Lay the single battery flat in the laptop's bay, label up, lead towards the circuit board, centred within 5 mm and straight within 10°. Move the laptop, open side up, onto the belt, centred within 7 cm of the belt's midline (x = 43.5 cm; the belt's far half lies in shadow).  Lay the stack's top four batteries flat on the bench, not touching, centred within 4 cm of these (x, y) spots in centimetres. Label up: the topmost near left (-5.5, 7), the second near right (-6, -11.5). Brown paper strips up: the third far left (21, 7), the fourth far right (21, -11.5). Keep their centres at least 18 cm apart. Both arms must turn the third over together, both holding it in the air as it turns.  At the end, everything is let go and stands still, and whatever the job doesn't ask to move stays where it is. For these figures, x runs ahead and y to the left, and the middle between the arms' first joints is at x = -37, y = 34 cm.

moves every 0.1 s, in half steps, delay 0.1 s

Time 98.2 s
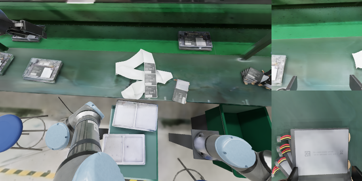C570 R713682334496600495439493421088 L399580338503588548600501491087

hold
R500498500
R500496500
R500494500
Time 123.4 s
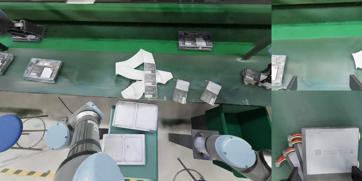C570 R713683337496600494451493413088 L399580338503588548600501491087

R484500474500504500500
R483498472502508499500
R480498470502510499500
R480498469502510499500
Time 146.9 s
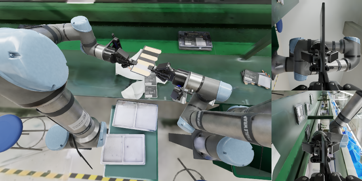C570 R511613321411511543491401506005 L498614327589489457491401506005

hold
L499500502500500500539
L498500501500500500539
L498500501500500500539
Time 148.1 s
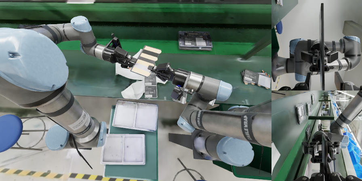C570 R511613321410511543490401505005 L497614327590489457490401504044

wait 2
L489500505
L480502510
L469500514
L464498517
L469500516
L464480519500500500523
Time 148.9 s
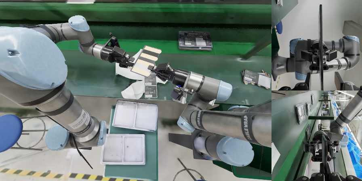C570 R511613321410511543490401505005 L494614328590489457490401504044

L457462524500500500523
L449444526498500501540
L446430527500500500540
L456442522500500500532
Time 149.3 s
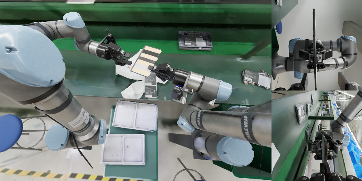C570 R511613321410511543490401505005 L489609331590489457490401505067

L471460513500500500520
L483476507500500500510
L491488505
L495494504
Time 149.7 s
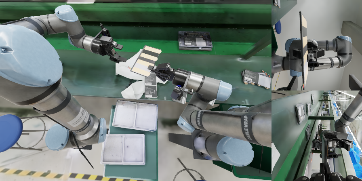C570 R511613321410511543490401505005 L485605333590489457490401505087

L496496501
L498498501
hold
hold
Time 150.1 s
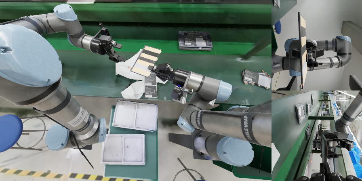C570 R511614321410511543490401505005 L485604333590489457490401505087

hold
R519532542494514494495
R579614641476550478495
R686724750454594460495
R676706733457588463495
R649664678466568473495
R729712687458588465495
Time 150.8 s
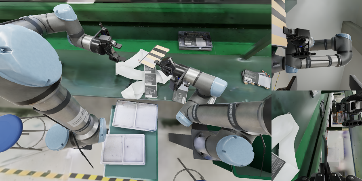C570 R528635346431531565481405525005 L485604333590489457490401505087

R686664635469568474495
R651628602476552478495
R711664602469568474495
R667626574477552480495
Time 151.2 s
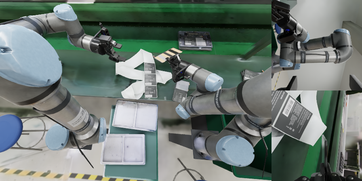C570 R549654362454546576480411542005 L485604333590489457490401505087

R682632568475554479495
R632594543483538484495
R590562527488526489495
R552534513494516494495
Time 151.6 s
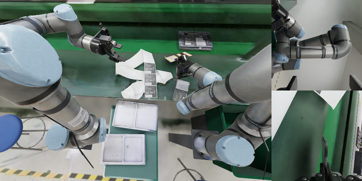C570 R568668369474556578483417554005 L485604333590489457490401505087

R528516508497508497495
R514506504
R507502504
hold
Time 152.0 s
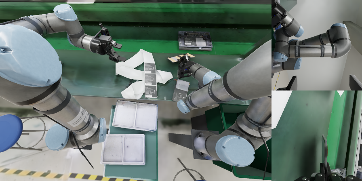C570 R571670370477558578483418555005 L485604333590489457490401505087

hold
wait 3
R498506499
R498512499
R498518499
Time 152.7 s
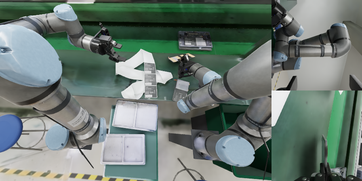C570 R572671370478558578484418556005 L485604333590489457490401505087

R498522499
R498518499500500500519
R498514499500500500519
R498508499500500500519
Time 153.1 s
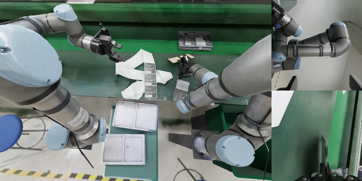C570 R571673370478558578484419556005 L485604333590489457490401505087

R498504501500500500519
R498502501500500500507
hold
hold
